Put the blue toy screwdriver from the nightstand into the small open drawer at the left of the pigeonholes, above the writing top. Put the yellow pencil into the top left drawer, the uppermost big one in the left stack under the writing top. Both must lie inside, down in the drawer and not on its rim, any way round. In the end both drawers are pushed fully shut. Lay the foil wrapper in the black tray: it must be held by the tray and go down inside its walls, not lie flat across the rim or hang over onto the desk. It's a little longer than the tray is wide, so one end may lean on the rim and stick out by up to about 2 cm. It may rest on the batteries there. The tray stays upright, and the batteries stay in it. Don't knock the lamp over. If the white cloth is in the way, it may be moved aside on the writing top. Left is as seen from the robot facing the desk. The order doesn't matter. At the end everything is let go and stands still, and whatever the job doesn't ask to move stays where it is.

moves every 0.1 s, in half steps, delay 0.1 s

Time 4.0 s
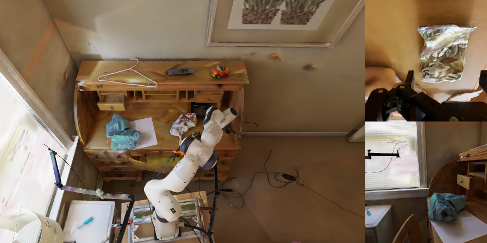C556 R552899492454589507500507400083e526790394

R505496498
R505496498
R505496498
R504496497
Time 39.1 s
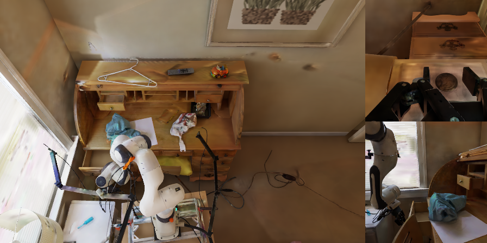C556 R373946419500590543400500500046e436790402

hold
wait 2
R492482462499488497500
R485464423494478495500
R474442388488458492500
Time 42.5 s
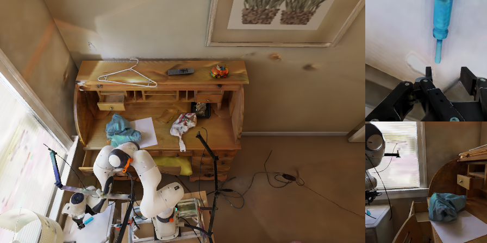C556 R332919326473594477562499422040e425793394

hold
hold
hold
R501500503
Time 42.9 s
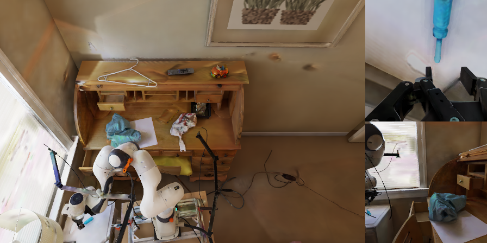C556 R332918326474594478563500422040e425793394

R501500503
hold
hold
hold
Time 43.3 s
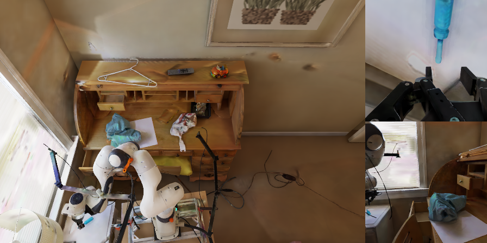C556 R332918326473594478563500422040e425793394

hold
R498514499
R494528499
R489542499
R485552499
R480560495
R479560489
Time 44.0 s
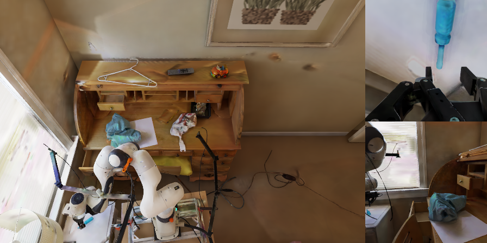C556 R332923327474594478563499422040e423797395

R476558486
R476554486
R478540486
R480526490
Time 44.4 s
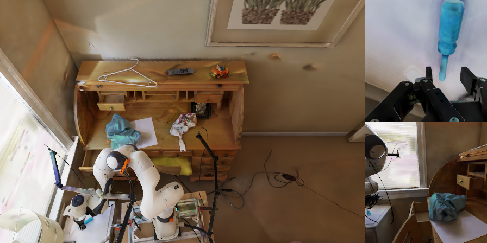C556 R331931326475594478564499423040e420802394

R484514492
R487506495
R488504496
R490504497
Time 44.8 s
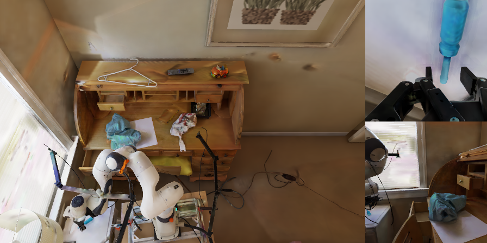C556 R330932326475594478563499423040e419804394

R491504495
R495504497
hold
hold
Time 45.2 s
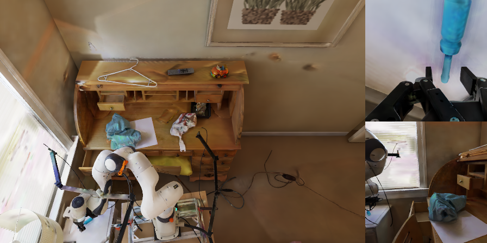C556 R329933325474594478563499422040e418804393

R500496504
R502496505
R503496504
R503496504
R504496504
R504496504
R505498503
R506498501
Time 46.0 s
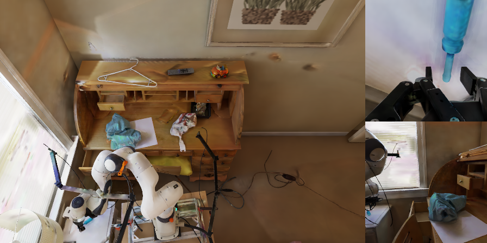C556 R328932325473594478562500422040e417804392

R506498501
R505500498
R504500500
hold
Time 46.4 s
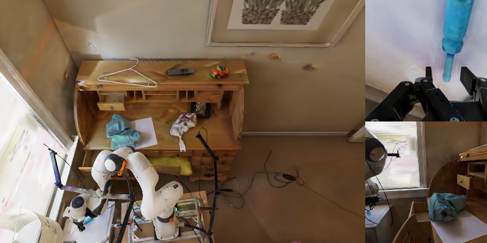C556 R329932325473594479563500422040e417803392

hold
hold
hold
R500498500500502500460
R500498500500502500460
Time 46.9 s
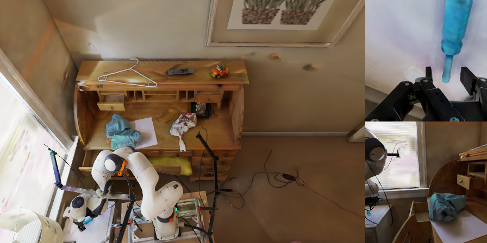C556 R329932325473594479563500422038e418803392

R501498498500502500462
R501500498500500500472
R498500499500500500481
R498500499500500500485
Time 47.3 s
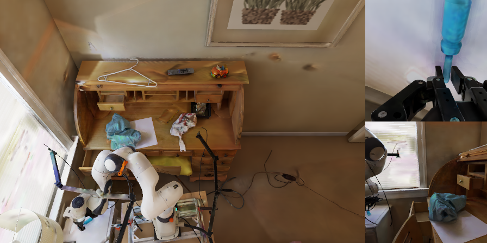C556 R329932325474594479562500422014e418803392

R498500499500500500485
R498500499500500500486
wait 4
R505458534504500504490
R513418572508502506490
R524398620514502512490
R539396657519502512490
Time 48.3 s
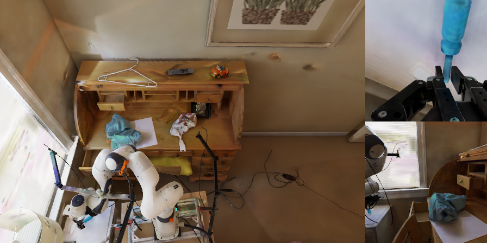C556 R328925332470593481560503420014e423797394

R552410676522502514490
R556422681523500512490
R556430677523500512490
R553432675523498512490
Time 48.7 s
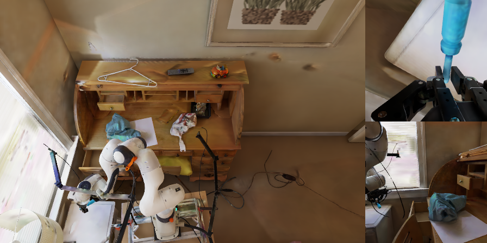C556 R333913359463593491557515419014e436784397

R547432672526498511490
R546430671526498511490
R544428670525498508490
R541424671525500508490
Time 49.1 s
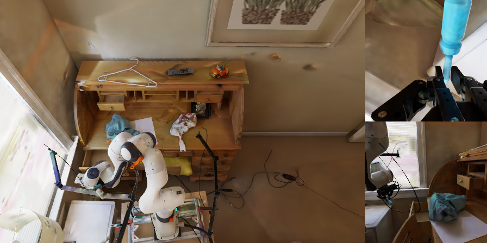C556 R339905382458591501554526420014e447775397

R538418667523500507490
R538414665522500505490
R535408661521500504490
R532404658521500504490
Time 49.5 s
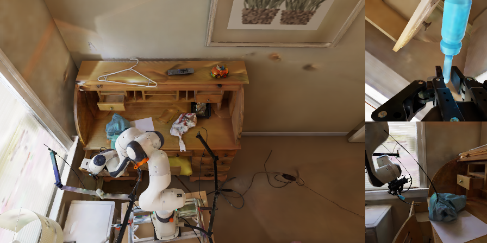C556 R344893412454588514550538422014e459768394

R530402657521500504490
R528400658520500505490
R522398659521500508490
R521396663521500508490
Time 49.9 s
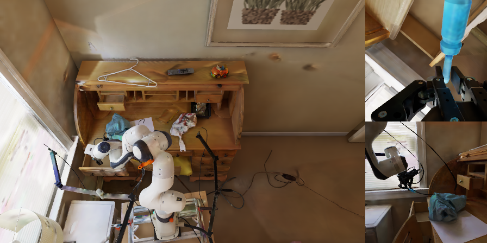C556 R349878436452584524547548426014e468764392

R518396664520500510490
R516396667517500511490
R513398668516500517490
R510402671514500521490
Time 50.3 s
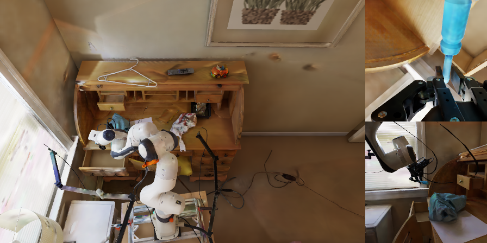C556 R354863459448579534543558431014e476764393

R508408674511498528490
R504410677510498534490
R502416682510498543490
R501420689510498547490
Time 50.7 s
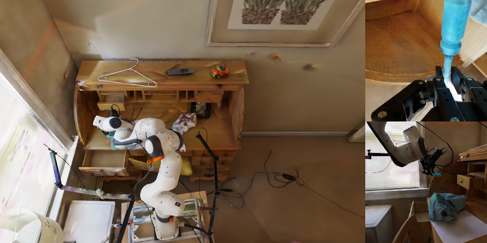C556 R356850480442571541536567435014e482769398

R498432694510502555490
R497442700510506559490
R494464697510512561490
R490486692510518561490
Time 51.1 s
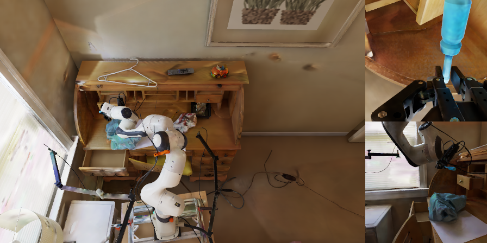C556 R358837508427550547514579440014e486786410

R482516677509524558490
R478538664508528555490
R476554640504530549490
R477558621502532544490
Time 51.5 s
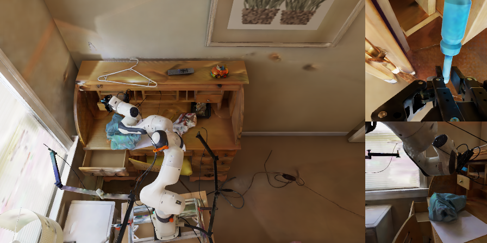C556 R357838528422527557486581443014e479803418

R484544588503524530490
R492526561503516517490
R502516544502510510490
R516514539500510504490
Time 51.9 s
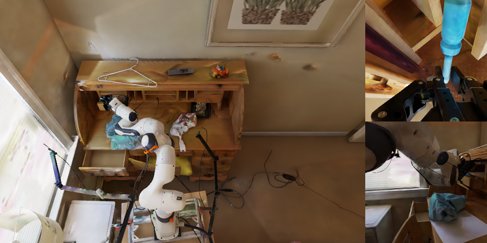C556 R353841535423517562473579445014e468811421

R520520535499508502490
R517526529497508501490
R510528521497506501490
R503522513
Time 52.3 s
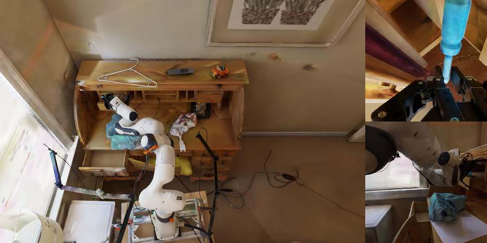C556 R355841538425516564470579446014e467813421

R497510505
hold
R501496503
R504496502
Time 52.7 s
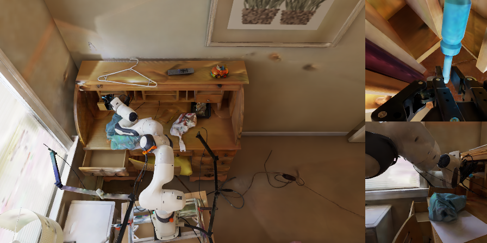C556 R354843540426516565469578446014e465815421

R504498500
hold
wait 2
R505516507479502510490
R508530515461506520490
